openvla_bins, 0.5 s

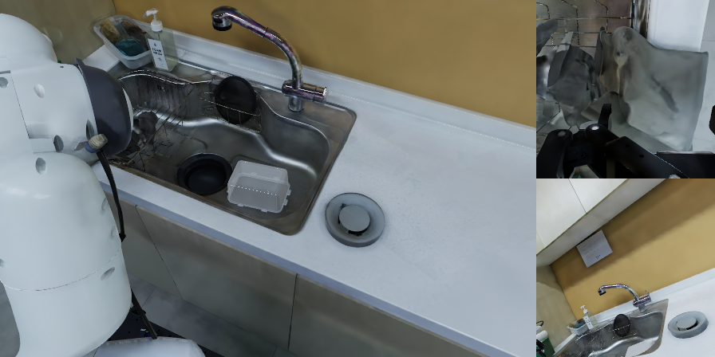R -517 -87 996, 10 42 90, -38 85 -36, 88. Camera 1068, 0 -63 -78

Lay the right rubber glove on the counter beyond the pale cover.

127 145 143 128 128 128 255
